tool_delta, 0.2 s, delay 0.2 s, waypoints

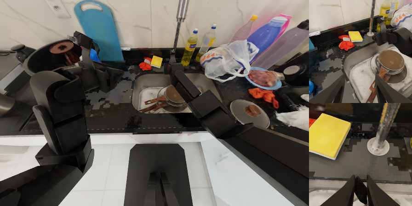R 101 409 517, -6 58 81, 100 1 6, 17. L -144 219 262, 44 40 80, 87 1 -49, 45. Base. Camera 451, -1 87 50, 100 1 0

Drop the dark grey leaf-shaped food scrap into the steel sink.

R501500500500500500496 L500501499500501501501 B500500500
